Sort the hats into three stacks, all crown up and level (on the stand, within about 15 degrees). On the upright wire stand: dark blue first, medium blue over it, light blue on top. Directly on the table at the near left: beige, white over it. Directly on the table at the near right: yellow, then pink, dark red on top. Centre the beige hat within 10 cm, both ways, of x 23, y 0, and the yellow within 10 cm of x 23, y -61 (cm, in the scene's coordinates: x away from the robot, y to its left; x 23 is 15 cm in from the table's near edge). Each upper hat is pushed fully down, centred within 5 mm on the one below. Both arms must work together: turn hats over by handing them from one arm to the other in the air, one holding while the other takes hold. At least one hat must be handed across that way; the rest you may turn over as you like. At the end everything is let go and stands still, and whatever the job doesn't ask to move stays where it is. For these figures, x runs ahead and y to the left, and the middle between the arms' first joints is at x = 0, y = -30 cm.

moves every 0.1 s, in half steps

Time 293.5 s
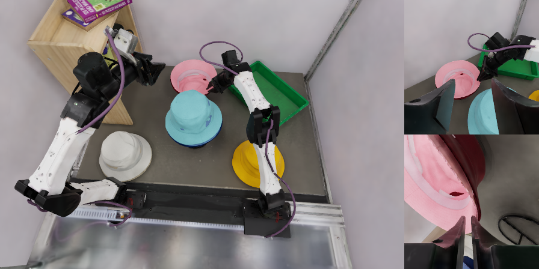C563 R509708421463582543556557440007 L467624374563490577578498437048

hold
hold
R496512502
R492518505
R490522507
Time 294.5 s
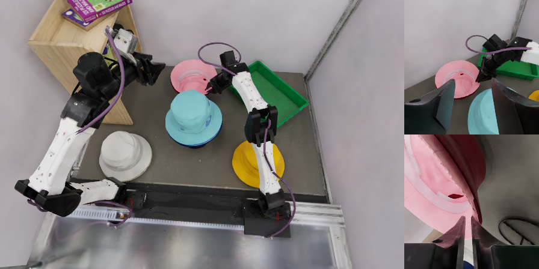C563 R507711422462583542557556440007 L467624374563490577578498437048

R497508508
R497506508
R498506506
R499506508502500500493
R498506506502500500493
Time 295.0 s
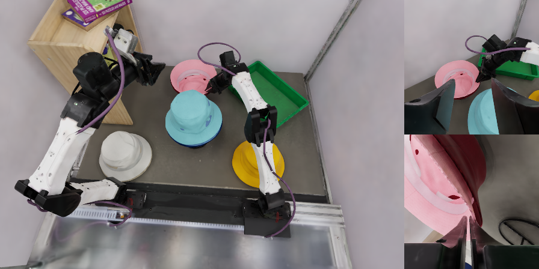C563 R507711422462583542557556440002 L467624374563490577578498437048

R498506506
R498504506
R498504504
R500504504
R498504504
R498504504
R498504502
R500502502
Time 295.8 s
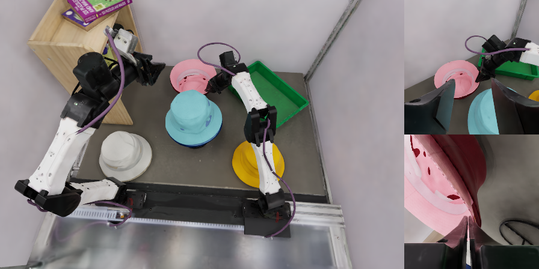C563 R507711422462582542557557440001 L467624374563490577578498437048

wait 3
R502480496502500500500
R504458494506500502500
R503428490512500503500
R505396486518500505500
R507360481525500506500
R506324477533500510500
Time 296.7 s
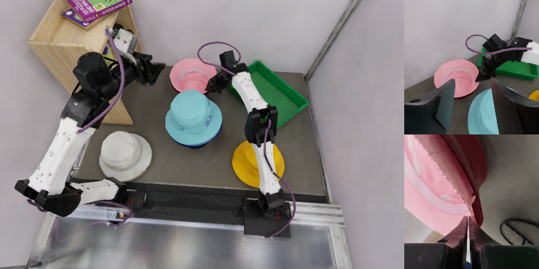C563 R507708422462581545556559442001 L467624374563490577578498437048

R507336481531500508500
R509350479527500508500
R507374481523500506500
R507408483514500505500
R507418483512500505500
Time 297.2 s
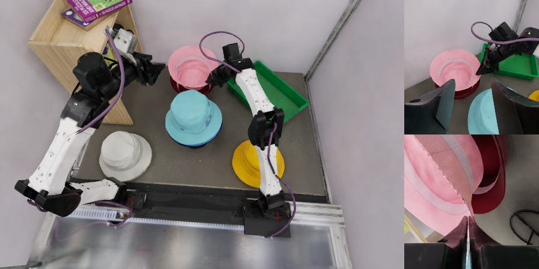C563 R507694421460575552555565448001 L467624374563490577578498437048

R507420483512500505500
R507420483512500503500
R507420483512500503500
R507420483512500503500
R507422485512500505500
R505432488512500503500
R503454492508500503500
R502486498
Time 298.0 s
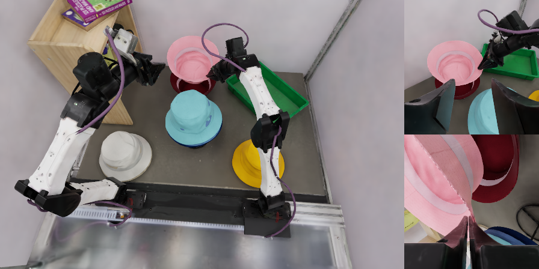C563 R508681419458570558553571453001 L467624374563490577578498437048

R500514502
R498528504494500498500
R498528504494500498500
R498526504
R498524506
R498524506
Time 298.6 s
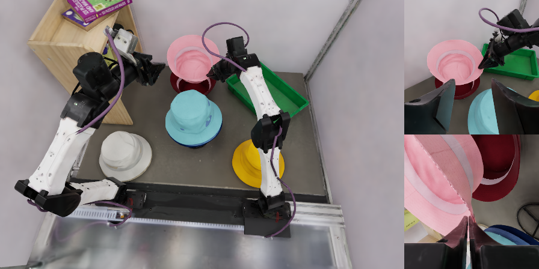C563 R508681419458570557553570453001 L467624374563490577578498437048

R498522506
R500516502
R500504500
hold
R500496500
R500496500
R500496500
R500496500
R500496500
R500496500
R502496500
hold
R511474491508496499500
R523452482514492501500
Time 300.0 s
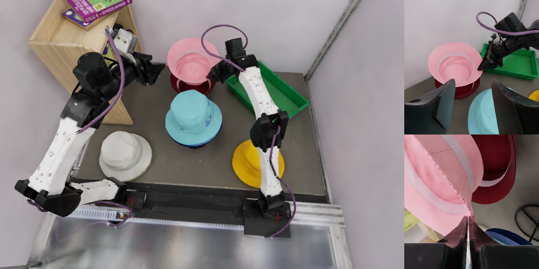C563 R508684419459572556554569451001 L467624374563490577578498437048

R548410465524486500500
R569364449536480499500
R595312457563476489500
R610288464583472478500
R604290465597474459500
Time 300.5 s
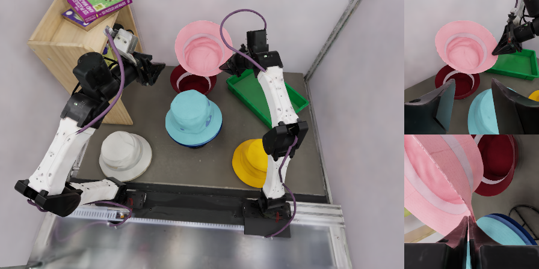C563 R522659413457558569560576474000 L467624374563490577578498437048

R594304465602478447500
R569342457600480437500
R555366456595484431500
R537390451591484427500
R525400450591484425500
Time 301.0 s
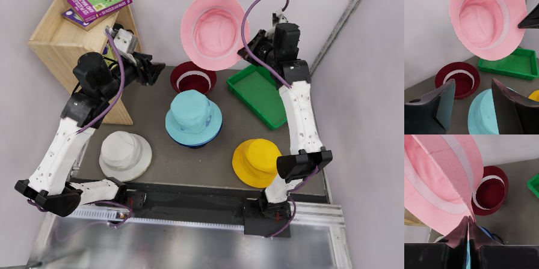C563 R534632402460528587582554520000 L467624374563490577578498437048

R514408447589484426500
R506410443589482426500
R508422441578486438500
R510438439567488449500
R488464451546488467500
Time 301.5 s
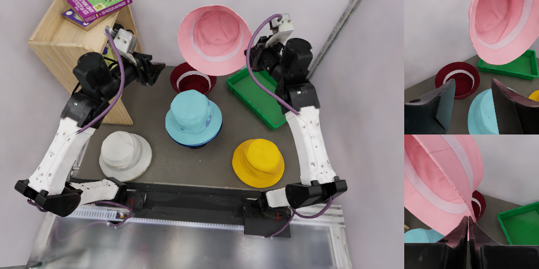C563 R535622388457506590590510542001 L467624374563490577578498437048

R461480463531484478500
R441490486517480487500
R436502503509480491500
R459508511506488494500
R475506514506494496500
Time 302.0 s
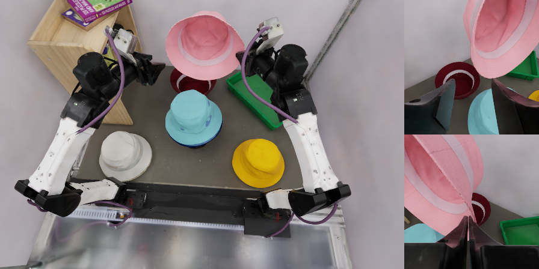C563 R527620384448503585585501552001 L467624374563490577578498437048

R489500513506498498500
R493496511508498497500
R495496510508498497500
R493496511508498497500
R495498508506498498500
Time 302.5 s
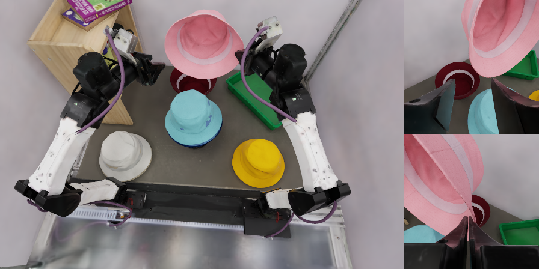C563 R526619384448501585585499552001 L467624374563490577578498437048

R495504508
R494510506
R496512504
R498510500
R500506500
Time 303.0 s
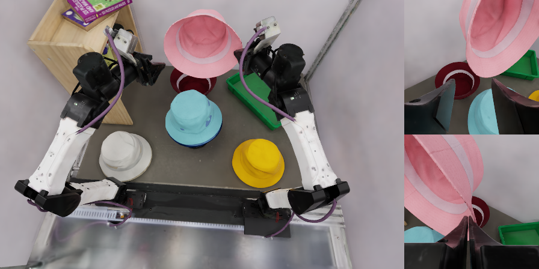C563 R526619385447500585585498553001 L467624374563490577578498437048

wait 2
L511498515
L520498531
L529498546500500502493
L536504554498500504493
L534506550498500504494
